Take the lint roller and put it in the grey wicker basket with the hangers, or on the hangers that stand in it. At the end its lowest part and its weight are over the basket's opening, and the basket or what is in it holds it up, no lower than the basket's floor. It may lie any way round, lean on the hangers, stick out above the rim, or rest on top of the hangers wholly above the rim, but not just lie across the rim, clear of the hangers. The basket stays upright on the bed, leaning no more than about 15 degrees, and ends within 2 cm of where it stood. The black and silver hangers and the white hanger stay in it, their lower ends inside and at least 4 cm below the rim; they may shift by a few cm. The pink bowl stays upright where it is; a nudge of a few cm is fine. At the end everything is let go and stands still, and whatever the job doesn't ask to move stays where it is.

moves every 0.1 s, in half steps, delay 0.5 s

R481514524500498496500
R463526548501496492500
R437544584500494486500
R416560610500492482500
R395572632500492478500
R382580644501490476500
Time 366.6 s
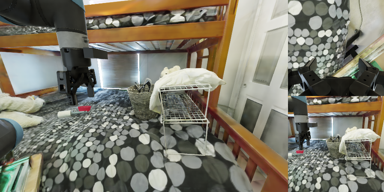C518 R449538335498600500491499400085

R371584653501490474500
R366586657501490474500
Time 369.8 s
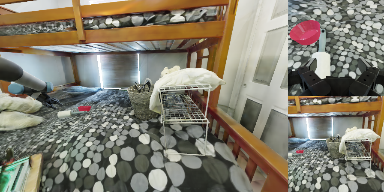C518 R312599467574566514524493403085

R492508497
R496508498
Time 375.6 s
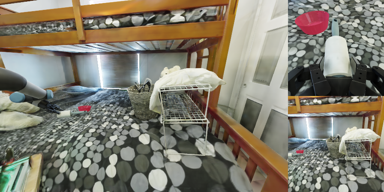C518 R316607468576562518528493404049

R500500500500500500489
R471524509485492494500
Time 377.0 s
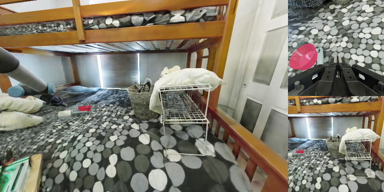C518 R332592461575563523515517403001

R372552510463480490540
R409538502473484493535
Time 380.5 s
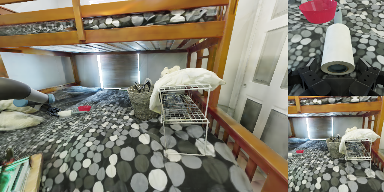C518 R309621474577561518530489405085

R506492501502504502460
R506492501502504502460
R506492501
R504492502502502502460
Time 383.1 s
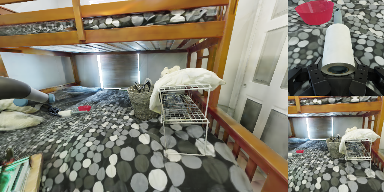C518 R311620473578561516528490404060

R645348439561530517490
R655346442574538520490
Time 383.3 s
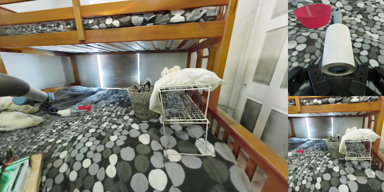C518 R313615470578561516528490404060

R661344447582544525490
R664342451588548528490
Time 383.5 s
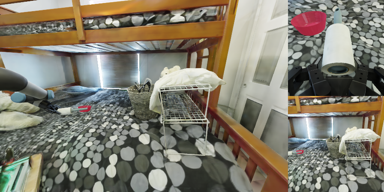C518 R318608467577561516527492404060

R666340457589548530490
R665340461589550532490
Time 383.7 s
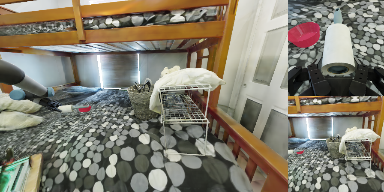C518 R326600463577561518522501403060

R664338467589550534490
R662336469589550536490
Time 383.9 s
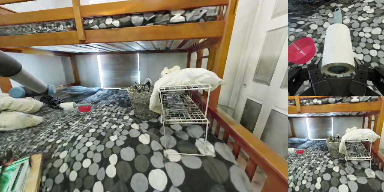C518 R335591460576562521514517402060

R662334475588548538490
R661332477588548540490
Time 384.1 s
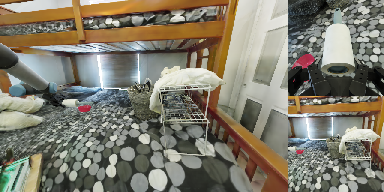C518 R345583457575562525502535406060

R659332481588548542490
R659330483588548542490
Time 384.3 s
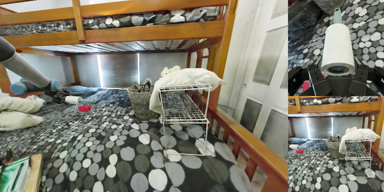C518 R355574455573562528490551414060

R659330485586548543490
R658330487586548545490
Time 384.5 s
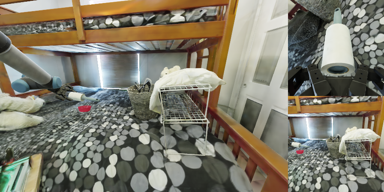C518 R365565454572562532477564426060

R660330489583548547490
R660330491583548549490
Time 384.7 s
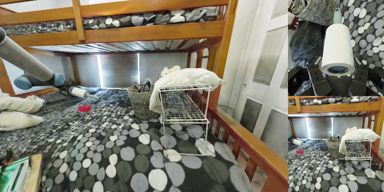C518 R375556452570562536465573442060

R662332493581548551490
R664332493581546553490
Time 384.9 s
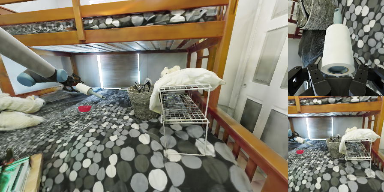C518 R385547452569561539453579460060

R665334496581546555490
R669336498580546557490
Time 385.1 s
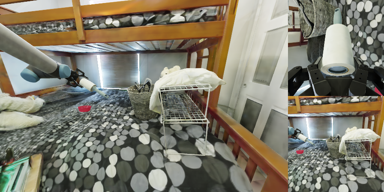C518 R395537451567561543442579479060

R675344499578546557490
R679352501578544559490
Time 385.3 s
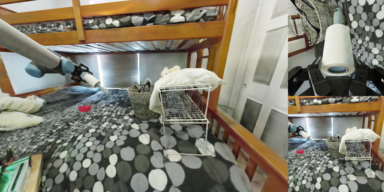C518 R404528451565560546433574498060

R677372501572542556490
R675390501569540554490
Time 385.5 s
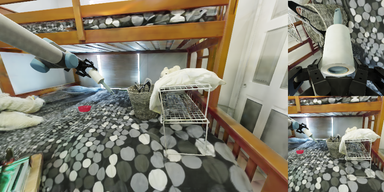C518 R414520451563560549426565516060

R657416501559534549490
R639440501550530542490
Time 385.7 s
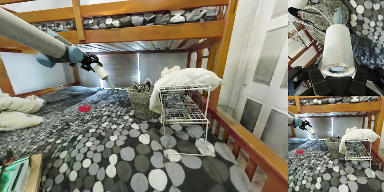C518 R425511451561559553421552533060

R599460501535520530490
R562472501524512519490
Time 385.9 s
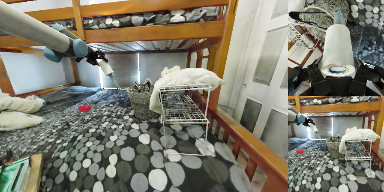C518 R436504451559558556420536547060

R534478500515506510490
R516482500508502505490
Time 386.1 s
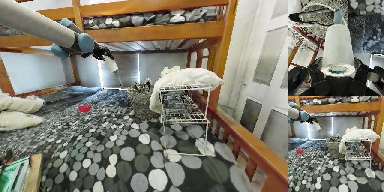C518 R446499451557557559421519558060

R506484501
R502484500
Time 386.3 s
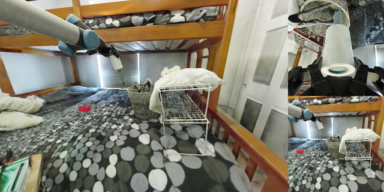C518 R454496451556556561423507564060

R498486500
R498490500
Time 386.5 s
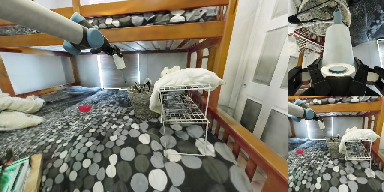C518 R458495451555556562425502566060

R498492500
R498494500
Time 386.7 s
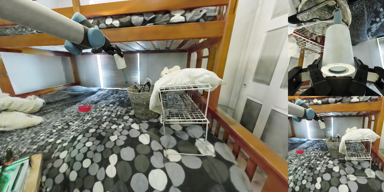C518 R459495451555556562425500566060

R498496498
hold
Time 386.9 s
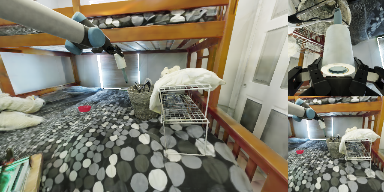C518 R459494451555556563425500566060

hold
hold
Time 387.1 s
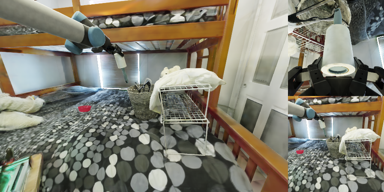C518 R459494452555555563425500566060

hold
R498504500
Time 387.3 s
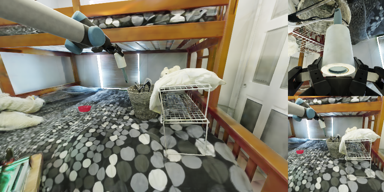C518 R459494452555555563425500566060

R498504500
R498504502
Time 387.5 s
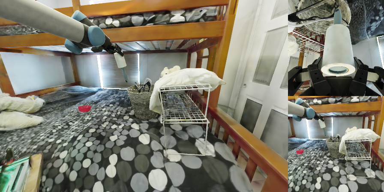C518 R459493451555555563425500566060

R498504502
hold
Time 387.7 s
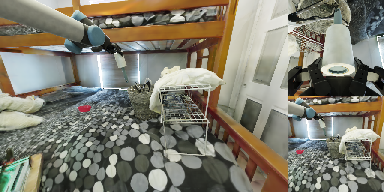C518 R458493451555555563425500566060

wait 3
R515518510500502500490
R528536517500504502490
R549562531498508504490
R564582539496510504490
R577602547493514505490
R587618552493516507490
R587632552493518509490
R585642549491520509490
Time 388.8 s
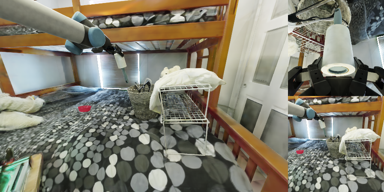C518 R460496453555556562425500566060

R580650543491522511490
R573656536489526513490
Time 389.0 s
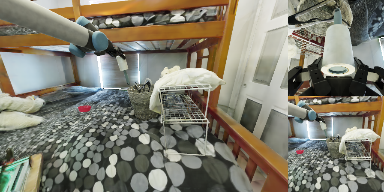C518 R464501455556557560427500568060

R565662531488528515490
R560666527488528515490
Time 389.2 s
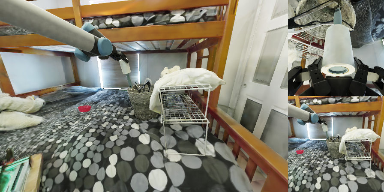C518 R469509458557559558429500570060

R554668524488528515490
R550668523491528513490
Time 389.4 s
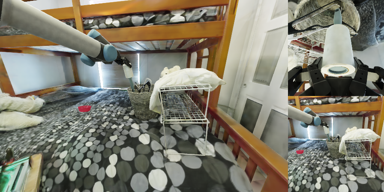C518 R473518461558561554432500573060

R542658521493526511490
R538648518493524509490
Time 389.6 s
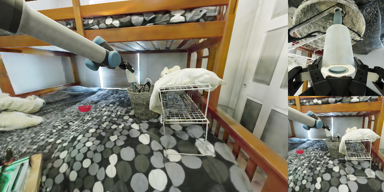C518 R477527463559564549436500577060

R531624515495520508490
R527606513495518506490
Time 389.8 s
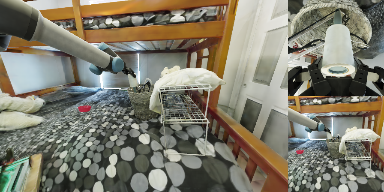C518 R481537465560567544441500581060

R521584512497514506490
R517568510498512504490
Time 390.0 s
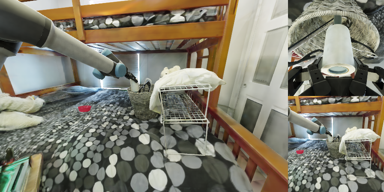C518 R484547466560570539446500584060

R515556510500508504490
R513550507500508502490
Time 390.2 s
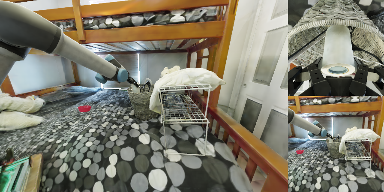C518 R486556467561571535450500586060

R509536507
R508524505
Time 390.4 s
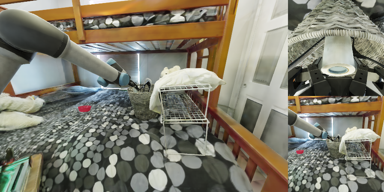C518 R487562468561572533453500588060

R506512505
R504506502
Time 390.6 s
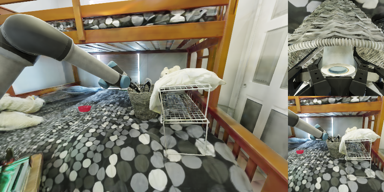C518 R488566468561573531455500589060

R504502502
hold
